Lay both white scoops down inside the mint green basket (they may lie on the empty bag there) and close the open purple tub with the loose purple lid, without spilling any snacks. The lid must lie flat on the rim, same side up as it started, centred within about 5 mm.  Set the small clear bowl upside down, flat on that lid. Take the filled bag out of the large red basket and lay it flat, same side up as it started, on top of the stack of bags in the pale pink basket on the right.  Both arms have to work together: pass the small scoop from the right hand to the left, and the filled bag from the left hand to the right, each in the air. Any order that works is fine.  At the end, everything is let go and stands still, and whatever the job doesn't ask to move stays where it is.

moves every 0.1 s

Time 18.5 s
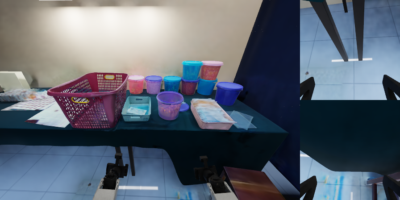C527 R590693361510563577599484500089e580658210 L445690364494562578599512498089e453658213 E500527

R500493500e500493500 L500493500e500493500 B500500501 E501500
R499486500e500486500 L498487500e499486500
R499480500e500480500 L498482499e499480500
R500478500e500478500 L499480499e499478500
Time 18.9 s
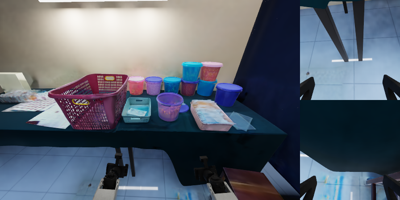C527 R589692360510563577599484500089e579657210 L444688364494562578599512498090e452657213 E500527

R500478500e500478499 L499479499e499477500
R499478500e500478500 L498478500e499477500
R499477500e500478500 L498479500e499477500
R499477500e500478500 L499479500e499477500
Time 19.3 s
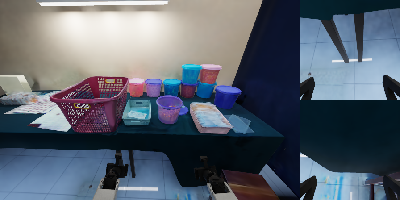C527 R591692362509563577599484501089e582657212 L445689364493562578599512499090e455658213 E500527

R500478500e500478500 L498479500e499478500
R500477500e500478500 L498479499e499478500
R499477500e500477500 L499479499e499477500
R499477500e500477500 L499479500e499477500
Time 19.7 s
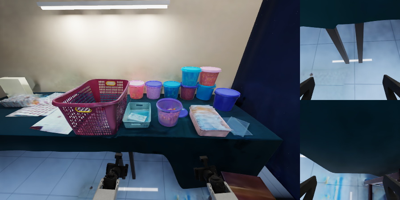C526 R590687359511563577599484499089e578652209 L444683364495562578599512497090e451652213 E500527

R499478500e500477500 L498478500e499477500
R499478500e500478500 L499478500e499478500
R500477500e500478500 L499479499e499478500
R500478500e500478500 L498479499e499478500
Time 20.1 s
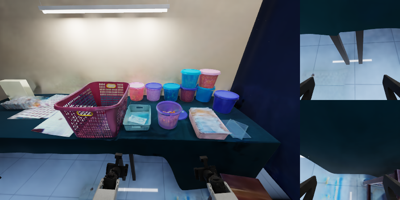C527 R590689364510563577599484500089e579654213 L445685368494562578599512498090e452654217 E500527

R499478500e500477500 L499479499e500477500
R499477500e500477500 L499478500e500477500
R500477500e500477500 L499478500e499477500
R500478500e500478500 L499479500e499478500
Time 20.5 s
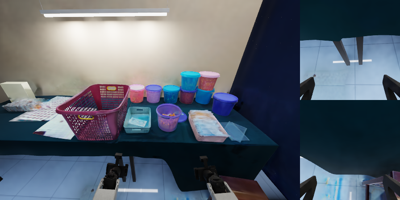C527 R590692361510563577599484500089e579657211 L445688365494562578599512498090e452657214 E500527

R499478500e500478500 L498479500e499478500
R499478500e500478500 L498479499e499478500
R500478500e500478500 L498479499e499477500
R500478500e500477500 L499479499e499477500
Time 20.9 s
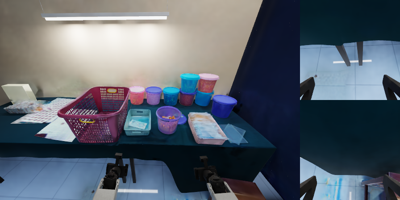C527 R590692364510563577599484500089e579657213 L445688368494562578599512498090e452657217 E500527

R499477500e500477500 L499479500e499477500
R499477500e500478500 L498479500e499478500
R500477500e500478500 L498479500e499478500
R499478500e500478500 L499479500e499478500
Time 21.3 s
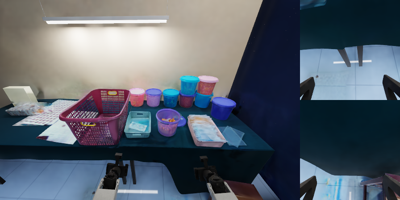C527 R588690365510563577599484500089e578655214 L443686368494562578599512498090e451655217 E500527

R499478500e499477500 L499479499e499477500
R499478500e499477500 L499479499e499477500
R499477500e500477500 L499478500e499477500
R500477500e500478500 L499478500e499478500
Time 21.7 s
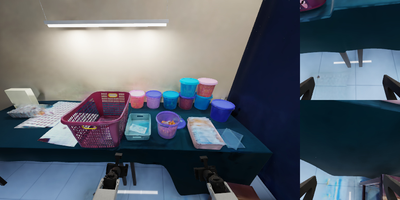C527 R589694361510563577599484501089e579659211 L444690364493562578599512499090e452659213 E500527

R500477500e500478500 L499479500e499478500
R499478500e500478500 L499480499e500478500
R499478500e500477500 L499479499e500477500
R500477500e500477500 L499479500e499477500
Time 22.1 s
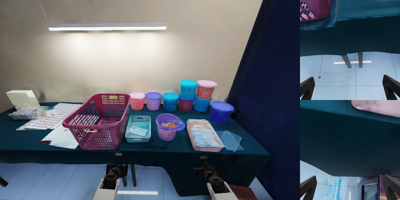C527 R589691362511563577599484499089e577656212 L444687367494562578599512497090e450656215 E500527

R500477500e500478500 L499479500e499477500
R499477500e500478500 L498478500e499478500
R499478500e500478500 L499479499e499478500
R499478500e500478500 L499479499e499478500
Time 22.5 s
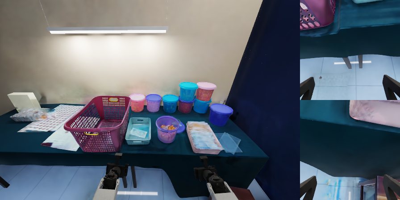C527 R589693359510563577599484500089e579659209 L444690362494562578599512498090e452659211 E500527

R500477500e500477500 L498479500e499477500
R500477500e500477500 L498479500e499477500
R499477500e500477500 L498478500e499477500
R499478500e500478500 L499478500e499478500
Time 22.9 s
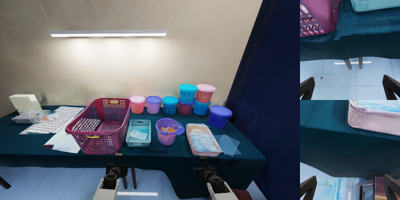C527 R592692363509563577599484501089e583657213 L446688365493562578599512499090e456657214 E500527

R500478500e500478500 L499478500e499478500
R500477500e500478500 L499479499e499478500
R499477500e500478500 L499479499e499477500
R499477500e500477500 L499479499e499477500
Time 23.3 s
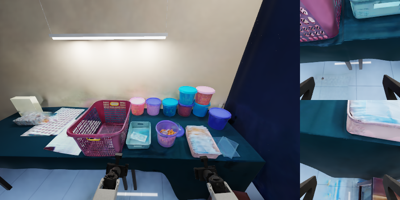C527 R585695362510563577599484500089e575660211 L440691366494562578599512498090e447660214 E500527

R499478500e500477500 L499479500e500477500
R500478500e500478500 L499479500e500478500
R500477500e500478500 L499478500e499478500
R499478500e500478500 L499479499e499478500
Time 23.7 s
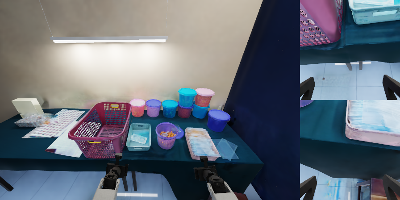C527 R591695363510563577599484501089e582660213 L446692366493562578599512499090e455661215 E500527

R499478500e500477500 L498479499e499477500
R500478500e500477500 L498479500e499477500
R500477500e500477500 L498479500e499477500
R499477500e500478500 L499479500e499478500
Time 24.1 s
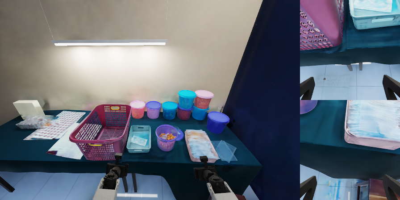C527 R589693362510563577599484500089e579659212 L444690366494562578599512498090e451659215 E500527

R499482500e500482500 L499483499e499482499
R500490500e500489500 L498490499e499489500
R500496500e499494500 L499496500e499494500
Re499496500 L499500499e500496500
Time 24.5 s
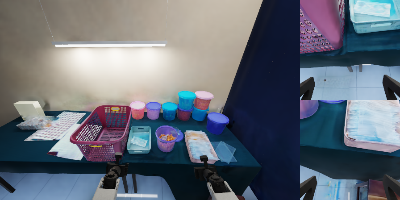C528 R590694361511563577599484499089e579661210 L445691366495561579599512497090e451661214 E500527

Re500496500 Le500496500
Re500496500 Le499496500
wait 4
R499493487499495500500 L511493487502505498500
R499488474498490501500 L521487474503510497500
R504482460498485500500 L530484458504514496500
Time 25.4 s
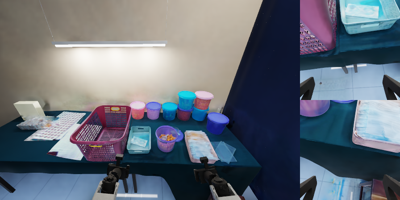C528 R586691355501564577599487510089e584660205 L451687360504559580599509488090e448661208 E500527

R507481453497484499500 L533484452505515495500
R507480449497483499500 L535482449505516495500
R504480450497482500500 L536482449505516495500
R503481450497482500500 L536480450506517495500
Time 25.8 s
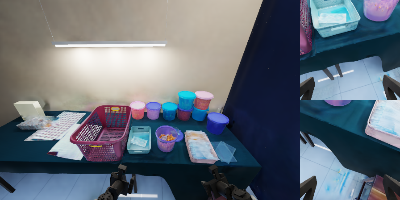C528 R587684336481567572593490534089e605652189 L466679341527551581594503467090e440657189 E500527

R503480451498482499500 L535480450505517495500
R501479451498482500500 L535481450505516495500
R500480451497482500500 L536480451506516495500
R501480451497482500500 L537481450505517495500
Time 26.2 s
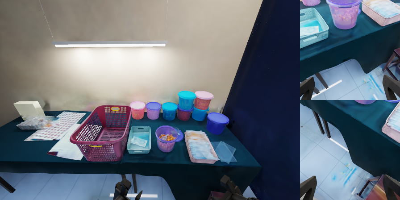C528 R587675317463569563582492557089e622638176 L481671322550542576584500445090e432650174 E500527

R500481451497482500500 L537480450505517495500
R499482450497482500500 L535479451505516495500
R498482449497481501500 L536480450505516494500
R498481448496481501500e525456474 L536480450505517494500
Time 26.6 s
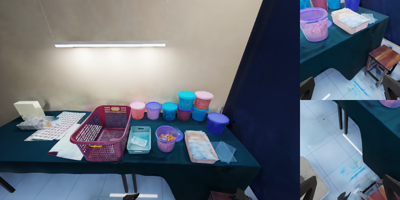C528 R587667299448570549566496575089e635623166 L496663302570531565568499427090e424643164 E500527

R499480447496481500500 L536480451505517494500
R497482452497483501500 L531481457505515495500
R497485455497484501500e496482475 L527483463504512496500
R498490467498489501500e485498479 L519488474503508498500
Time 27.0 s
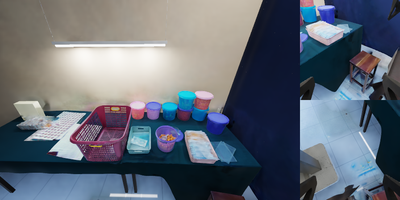C528 R587661282438571533546499589089e639612158 L508656286583522552553499415090e419637159 E500527

R498492483500495501500 L513491481502506498500
R497496491 L506495491502503499500
R499497497e494503497 L502498497e493497503
R501498501e493506499 Le494498503
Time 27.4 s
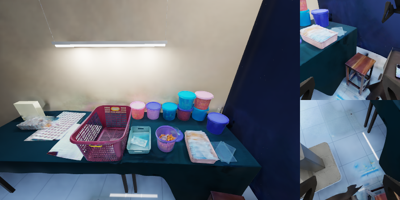C528 R586660278436571529543501590089e636613155 L510655282585520549550500413090e417636158 E500527

R500496503
R500498501 L499498500
R500498501 L500498500
L500498500
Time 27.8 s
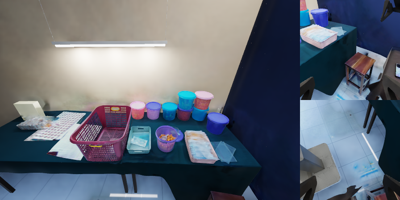C528 R586660278436571530543500590089e635614155 L510655282585520548549500413090e416635158 E500527

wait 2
B505501500
B510501500
B515501500
B518501500
B519502500
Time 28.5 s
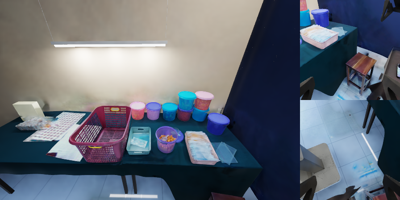C527 R583657279436571529542500591089e633611156 L507652282585520549550500414090e415633157 E500527

B520502500
B520502500
B520502500
B520502500
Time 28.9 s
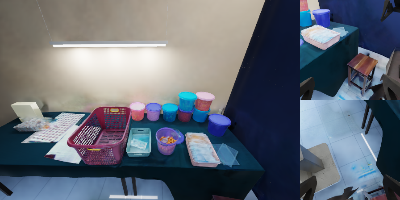C527 R587655280436571529542500591089e637609157 L511650282584520550551500414090e419631157 E500527

B519503500
B519503500
B519503500
B519503500
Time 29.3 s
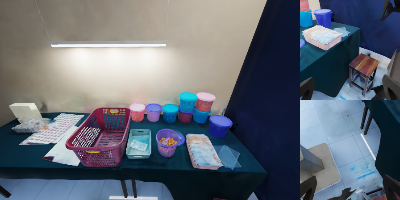C527 R586652281436571529542500591089e637606158 L510647283584520550551500414090e418628158 E500527

B520502500
B520502500
B520502500
B520503500
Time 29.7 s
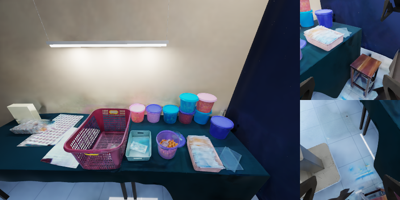C527 R588658282436571530542500591089e638612159 L512654285585520549550500413090e419634161 E500527

B519503500
B519503500
B519503500
B519503500
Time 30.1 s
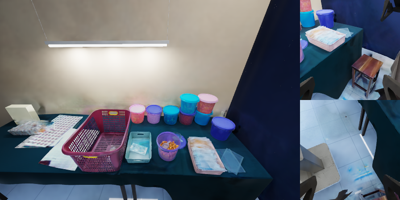C528 R589657278436571530543500590089e637611154 L513652281585520548549500413090e419633158 E500527

B519502500
B520502500
B520502500
B520503500
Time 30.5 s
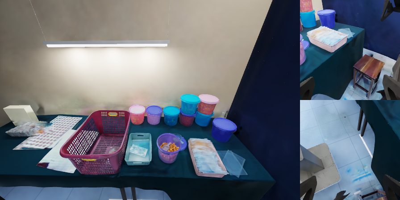C527 R587656280436571530543500590089e635610156 L511651284585520548549500413090e417631160 E500527

B520503500
B519503500
B519503500
B519502500
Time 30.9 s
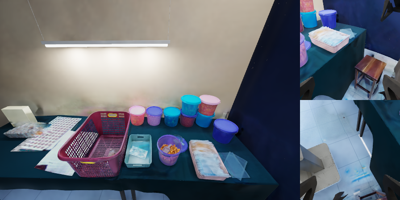C527 R586660277436571530542500591089e635614153 L510655280585520549550500413090e416636155 E500527

B519502500
B520502500
B520503500
B520503500
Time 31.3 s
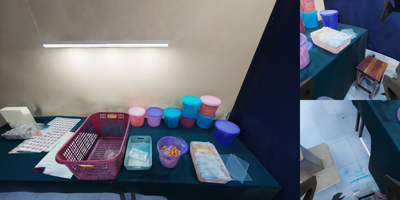C527 R586661277436571530543500590089e635615153 L510656281585520548549500413090e416636157 E500527

B520503500
B519503500
B519503500
B519503500
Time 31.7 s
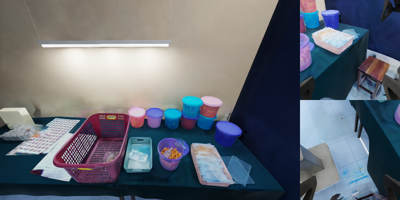C527 R588657285436571530542500591089e637611161 L512652288585520549550500413090e419633163 E500527

B519502500
B519502500
B520502500
B520503500
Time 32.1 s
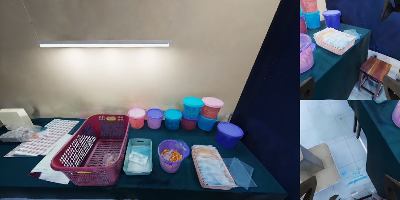C527 R584656281436571530542500591089e634611158 L508652284585520549550500413090e415632159 E500527

B520503500
B520503500
B519503500
B519502500
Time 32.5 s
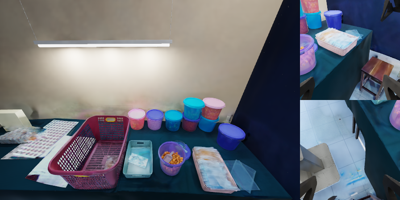C528 R588656275436571529542500591089e639610152 L512651278585520550551500414090e420631152 E500527

B519502500
B519502500
B520503500
B520503500
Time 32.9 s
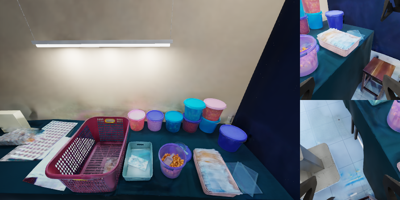C528 R585655280436571530542500591089e635609156 L509650283585520549550500413090e416631158 E500527

B520503500
B520503500
B519502500
B519502500
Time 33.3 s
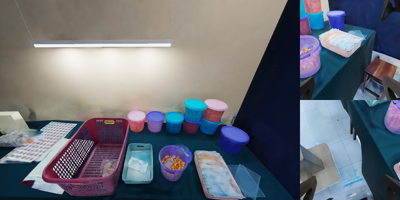C527 R586655284436571530542500591089e636609161 L510650287585520549550500414090e417630162 E500527

B519502500
B519503500
B520503500
B520503500
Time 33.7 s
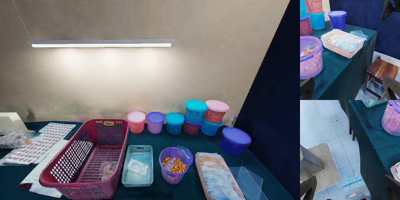C527 R589656281436571530542500591089e638611157 L513652283585520549550500413090e420632159 E500527

B520503500
B519503500
B519503500
B519502500
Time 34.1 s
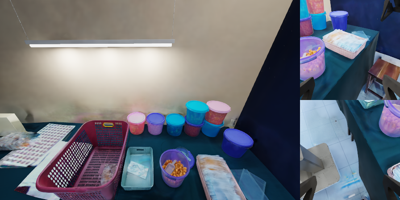C527 R587658278436571530543500590089e636612154 L511653281585520549550500413090e417634157 E500527

B519502500
B520502500
B520503500
B520503500
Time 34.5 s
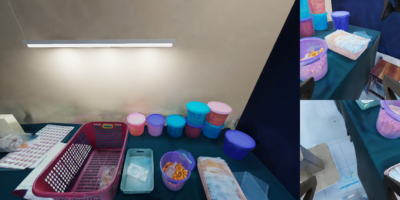C527 R586656284436571530542500591089e636610161 L510651287585520549550500413090e418632162 E500527

B520503500
B519503500
B519502500
B519502500
